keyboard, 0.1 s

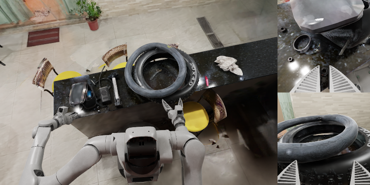R 238 1083 493, -7 39 92, 100 0 8, 119. L -511 1206 432, 16 82 55, 97 -1 -26, 19. Camera 1231, 0 89 46, 100 1 0

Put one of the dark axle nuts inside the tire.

L> d11 r4 s1 i1 x3
